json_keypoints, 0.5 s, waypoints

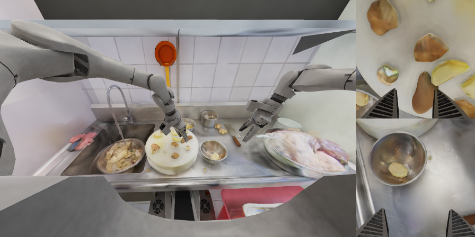R 225 -376 196, 3 31 -95, 94 -32 -8, 98. L 257 -12 139, 18 -31 -93, 79 61 -5, 57. Base. Camera -233 24 617, 84 0 -55, 0 -100 -1
{"right": {"points": [221.1, -412.9, 309.5, 169.0, -356.9, 200.0, 280.1, -394.4, 191.1]}, "left": {"points": [235.0, 25.7, 251.2, 286.9, 11.6, 137.2, 226.1, -35.2, 141.2]}, "base": [0.0, 0.0, 0.000]}

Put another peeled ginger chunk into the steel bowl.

{"right": {"points": [221.0, -413.0, 309.6, 168.2, -356.9, 200.1, 280.5, -394.6, 191.0]}, "left": {"points": [302.3, 199.4, 270.4, 353.4, 175.4, 156.6, 274.6, 147.2, 157.9]}}
